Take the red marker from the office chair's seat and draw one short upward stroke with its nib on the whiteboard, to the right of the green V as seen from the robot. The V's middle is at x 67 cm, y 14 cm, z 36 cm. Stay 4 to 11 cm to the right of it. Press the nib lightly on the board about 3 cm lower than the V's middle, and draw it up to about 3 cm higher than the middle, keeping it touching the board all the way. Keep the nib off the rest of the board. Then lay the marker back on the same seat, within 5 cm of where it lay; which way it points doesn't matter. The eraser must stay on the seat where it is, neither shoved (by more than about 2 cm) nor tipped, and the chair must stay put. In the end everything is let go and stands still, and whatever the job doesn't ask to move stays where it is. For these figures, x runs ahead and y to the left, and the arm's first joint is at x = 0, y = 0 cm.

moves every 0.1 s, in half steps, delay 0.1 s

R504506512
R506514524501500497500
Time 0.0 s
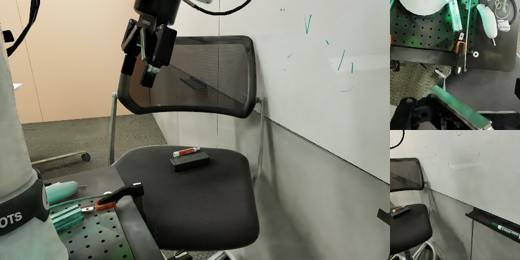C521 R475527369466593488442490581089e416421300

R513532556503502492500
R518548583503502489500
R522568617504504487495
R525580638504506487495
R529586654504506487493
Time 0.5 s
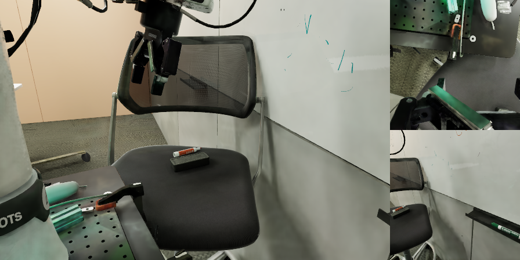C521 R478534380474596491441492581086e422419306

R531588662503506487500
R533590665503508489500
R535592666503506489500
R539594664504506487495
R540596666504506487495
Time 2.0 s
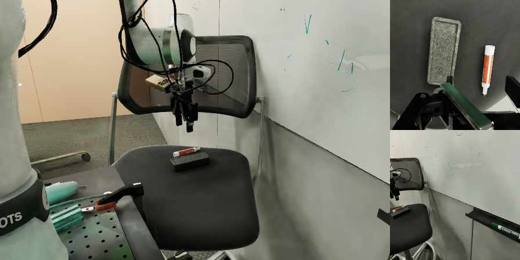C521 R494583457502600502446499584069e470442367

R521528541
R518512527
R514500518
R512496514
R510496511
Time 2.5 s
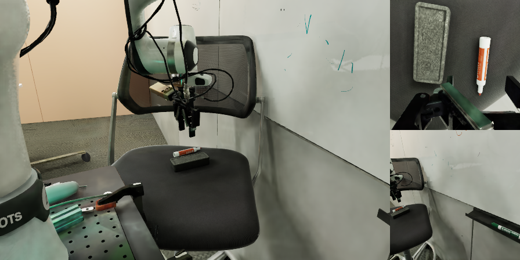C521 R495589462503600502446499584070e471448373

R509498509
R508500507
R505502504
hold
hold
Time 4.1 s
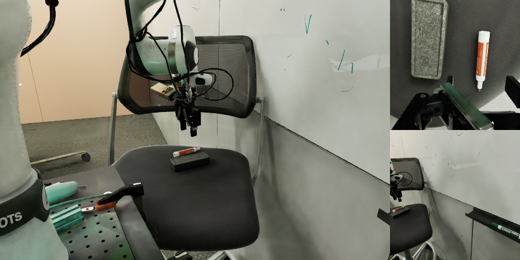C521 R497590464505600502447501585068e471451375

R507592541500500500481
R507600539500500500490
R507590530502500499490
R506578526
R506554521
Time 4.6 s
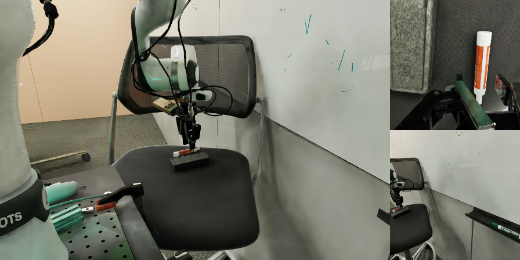C521 R497605468504600500447502585046e473462381

R506536517
R505518515506500499500
R505508513
R504502512
R504502512
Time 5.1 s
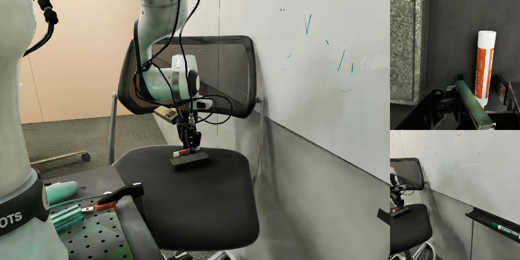C521 R497610469504600500447502585044e474467383

R503502510
R501504506
R500504504
hold
hold
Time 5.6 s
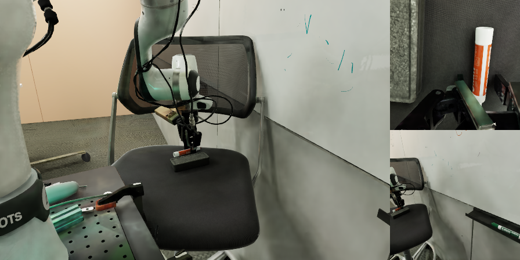C521 R498610470505600502447501585044e474467384

hold
hold
R500502500500500500460
R500502500500500500460
R498502501500500500460
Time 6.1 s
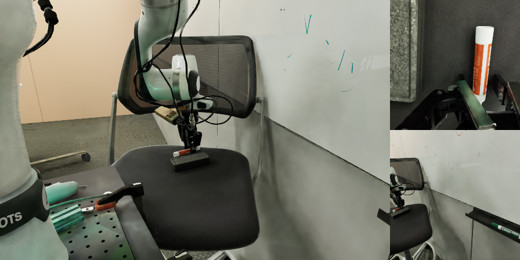C521 R499610470505600502447501585032e474467384

R493504499501500502468
R489506501499500503478
R489506501499500503482
R489504501499500503482
R489504501499500503482
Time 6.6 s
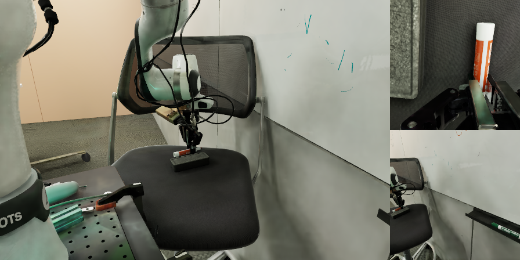C521 R499610470505600503447501585018e473467384

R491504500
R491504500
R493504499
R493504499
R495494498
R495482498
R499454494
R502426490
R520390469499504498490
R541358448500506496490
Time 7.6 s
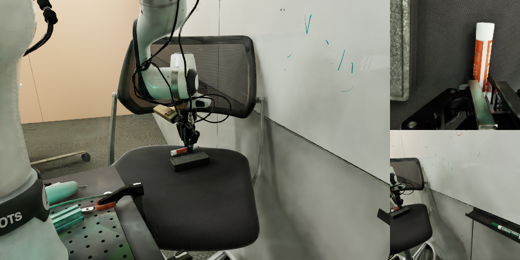C521 R497607472504600504446499584018e473464382

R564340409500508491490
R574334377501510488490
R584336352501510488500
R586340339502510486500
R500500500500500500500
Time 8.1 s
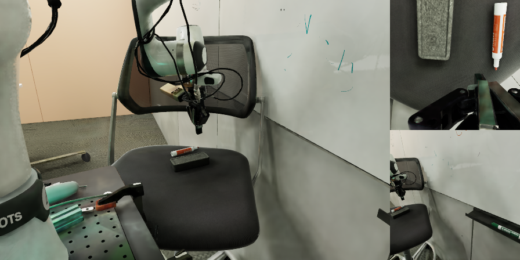C521 R508586463510599506451500587000e472450374

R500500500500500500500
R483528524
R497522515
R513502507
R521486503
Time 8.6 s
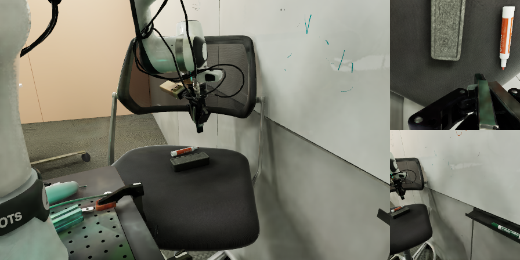C521 R507586460510599505451501587000e471447371

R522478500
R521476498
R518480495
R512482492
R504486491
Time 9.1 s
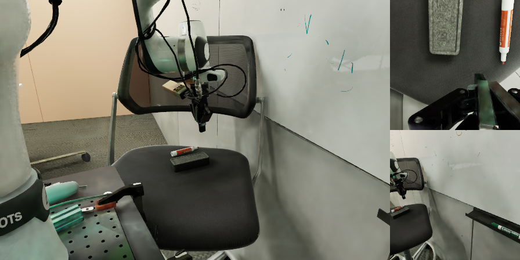C521 R509585462510599506453500588000e472447371

R500492491
R496496488
R495500487
R496502488
R498500492
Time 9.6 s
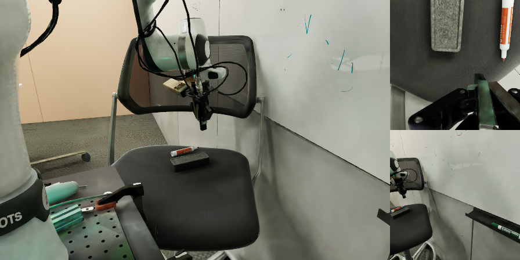C521 R510584461511599506453500588000e472446371

hold
hold
hold
hold
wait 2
R489510510498498501514
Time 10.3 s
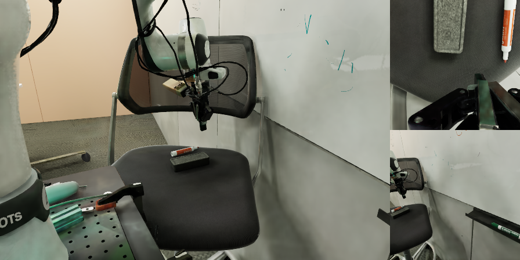C521 R510584460511599506452500588000e471446371

R478518518499496503510
R453540540496492506530
R432560560495490507521
R425580572496488509537
R428592579496488509528
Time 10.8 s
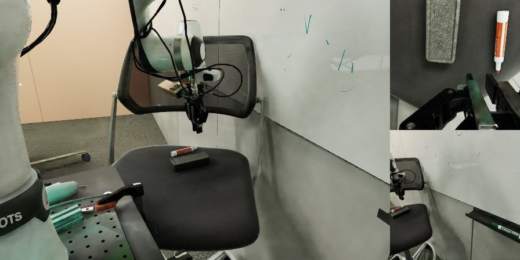C521 R503587463508600504449500586027e471448373

R453606567496492506516
R477614552497496504508
R497608538
R507600530
R511578530
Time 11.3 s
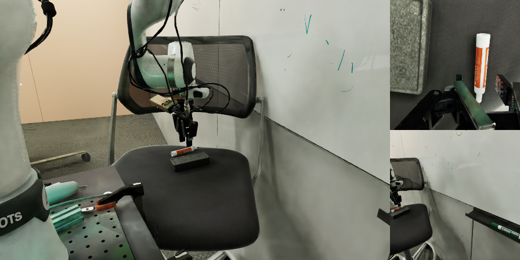C521 R494602468503600501445501584048e471460381

R509558531
R507538530504498495500
R506524529504498495500
R505518527504498495500
R506516524504498495500
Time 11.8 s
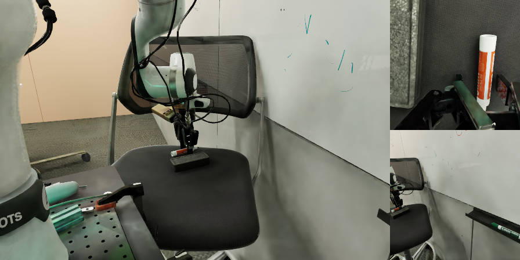C521 R494609469502600501445501584048e472466383

R506518521
R506518521
R505518518
R503514514
R502508508
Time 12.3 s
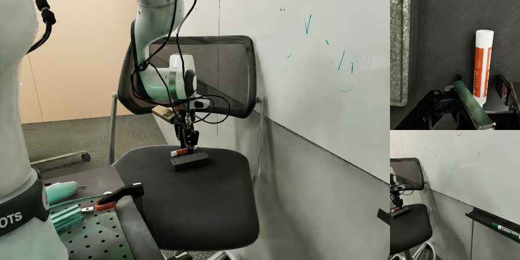C521 R495610471504600502445500583048e472467384

R503504505
R504504503
R503504501
R502504499
R502504499
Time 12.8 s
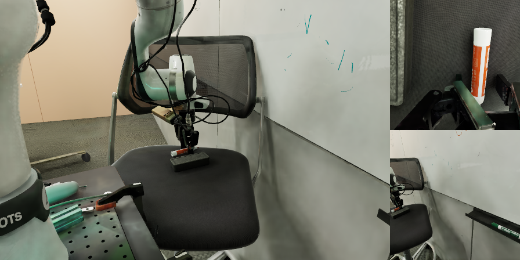C521 R495611472504600502444500583048e472468385

hold
hold
R502502499500502500460
R502502499500502500460
R500502500501502502460
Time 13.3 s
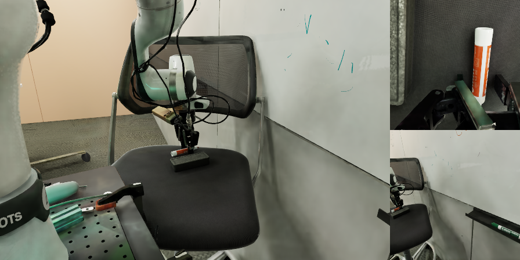C521 R496611472505600502444501583040e472468385

R492506502501502502465
R488508504501502502474
R484508504502500504482
R484508504502500504482
R484506504502500504482
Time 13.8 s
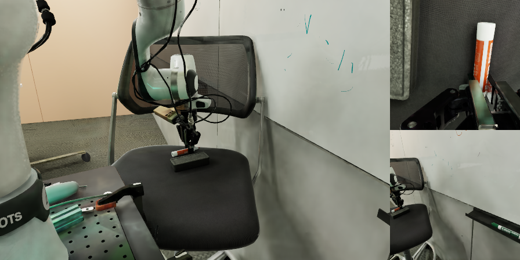C521 R497610471506600502445502583018e472468385

R484506504
R484506504
R484506504
R484506504
R484496504
R484486504
R486462503
R487436500
R498402483503502501490
R508374462500504500490
R527356426501508497490
R539348392498510496490
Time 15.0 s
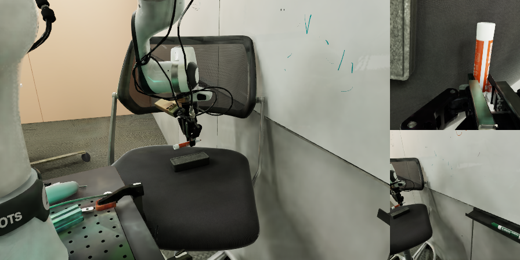C521 R500602474507600505445499584018e471463382

R549350363499510494490
R552354348501512493490
R551358341500510491490
R551360339502510490490
R548362343502508490490
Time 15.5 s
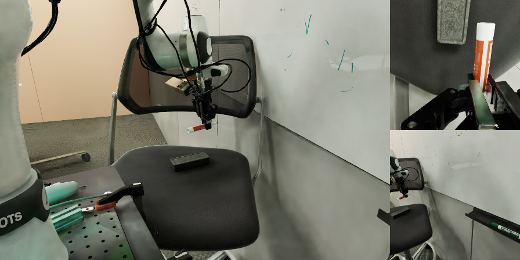C521 R516577456515599507453501588018e470442366

R546364344502508490490
R546366344502506490490
R545368347504506491490
R546370348504506491490
R544372349504506491490
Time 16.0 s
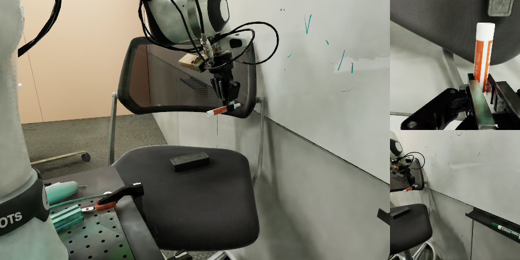C521 R532555435524597509460501591018e464427348

R543374350503506489490
R540376354503506489490
R538378355504506491490
R538382355503506492490
R534390364501506493490
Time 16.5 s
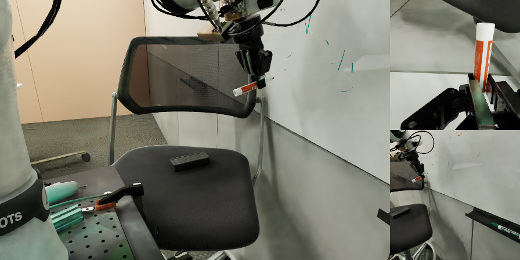C521 R547535416532594512465500594018e457420332

R531398376500506496490
R528416405499504498490
R526432428500502500490
R519454459
R518468482498498505490
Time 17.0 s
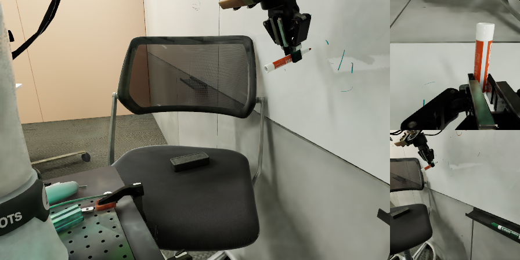C521 R561517400540591512470500595018e450417322

R510482493497498508490
R503490496497498508490
R495498494497498508490
R488502490497498508490
R483502489497498508490
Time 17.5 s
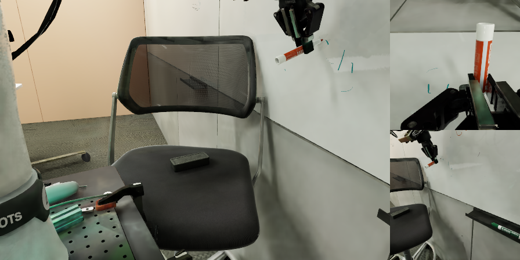C521 R565514400540591512470500595018e451417322

R482502487497498508490
R479500486497498508490
R483498489498498505490
R485496492
R487494493
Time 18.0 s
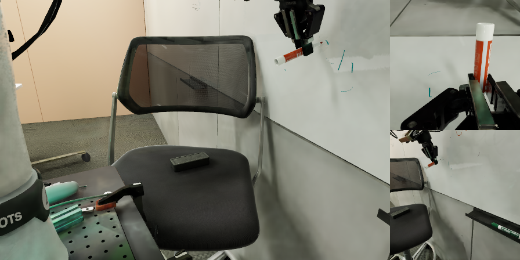C521 R565514399538592512470500595018e451417323

R489496497
R491498496
R494502496
R494504496
R496504497
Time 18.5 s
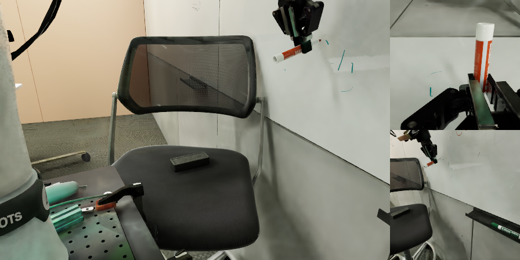C521 R563513399537592512469500595018e451417322

hold
hold
hold
hold
hold
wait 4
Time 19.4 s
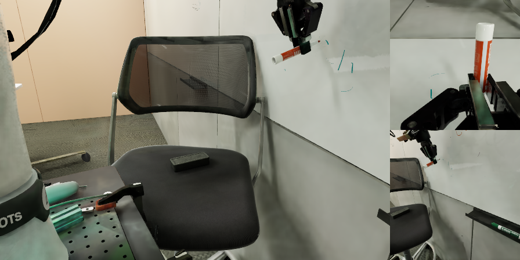C521 R563514398537592512469500595018e450417322

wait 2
R511502503
R520502508
R530502510
R536502513
R542502517
R543502518
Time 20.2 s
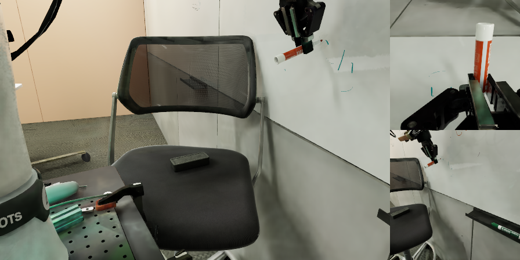C521 R565513398538592512470500595018e451417322

R538504517
R532504515
R526504511
R522502511
R520498508
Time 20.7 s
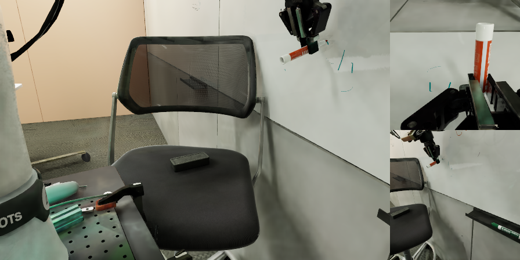C521 R568514400538592512470500595018e453417324

R518494509497498504490
R514486506496500506490
R511480503495500507490
R508472503496500509490
R506466504496500509490
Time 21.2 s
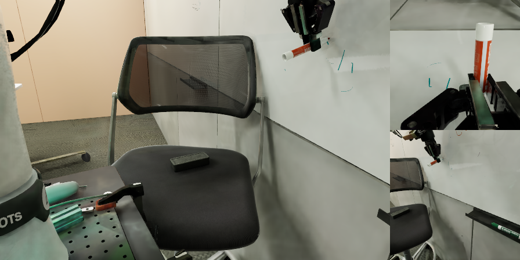C521 R569512400536592512469500595018e454418325

R506462504496500509490
R506458504496500509490
R507454505496500509490
R505454506496500509490
R505454506496500509490
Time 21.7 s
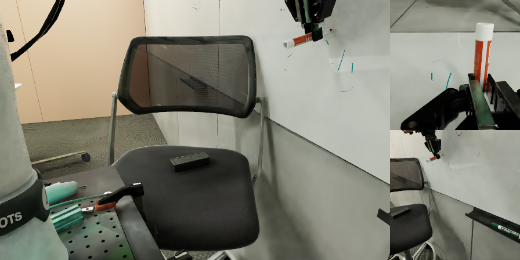C521 R569506400531595510470500595018e454418325

R505454506496498509490
R505456506496498509490
R505460506495500507490
R507466505496500506490
R507472505496500506490
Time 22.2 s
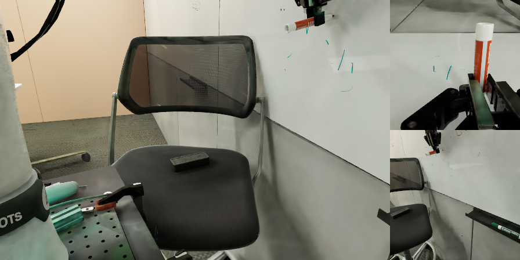C521 R569499400527596509469500595018e454418325

R506480508496500506490
R507486505
R507494505
R507498505
R507498505
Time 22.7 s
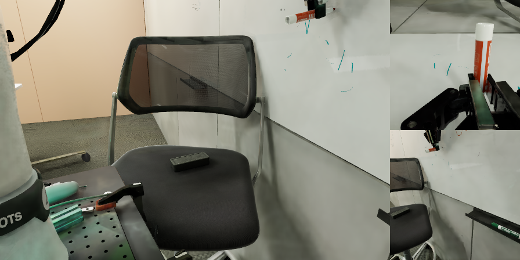C521 R568496400525596509469500595018e454418325

R507498505
R507498505
R507498505
R507500505
R508500507
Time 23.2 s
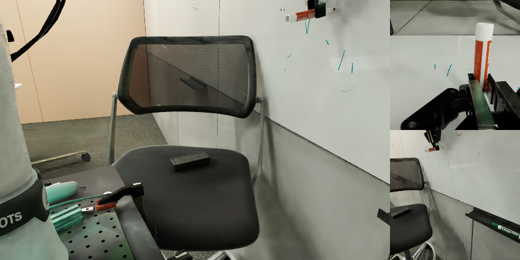C521 R568496400523597507469500595018e455418326

R508500507
R507500505
R507500505
R509500504
R507500505
R501498502
R493496499
R471498497
R450500494
R427520506502498499490
R405542512500498500490
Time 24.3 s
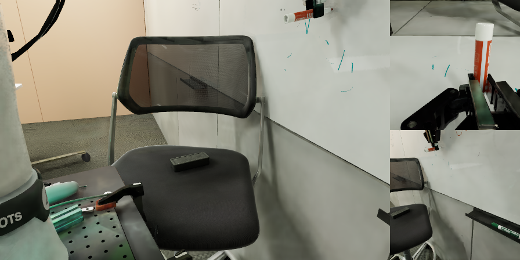C521 R567496401523597507468501595018e455418326

R393578532499496503490
R389604550499496503490
R391622560497496504490
R397630566497496504490
R402634568496496502490
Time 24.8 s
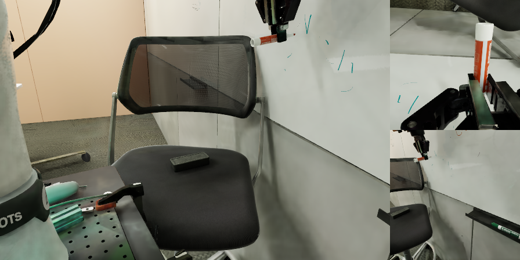C521 R551511412519598508463500593018e453418328

R408634570496494502490
R410634571495494503490
R412630570495494503490
R413630571495496503490
R416628572496496502490
